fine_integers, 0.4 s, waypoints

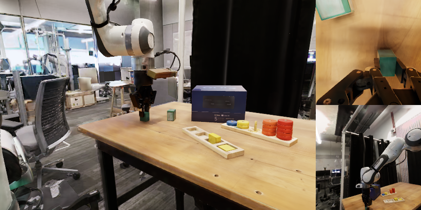R 505 310 32, -1 0 -100, -97 -23 1, 25. Camera 59 -307 224, 63 75 -21, 76 -65 -3
50501,30987,3221,24660,-19411,-65,2453

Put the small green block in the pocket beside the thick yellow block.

50757,25955,6856,24605,-19546,11,2
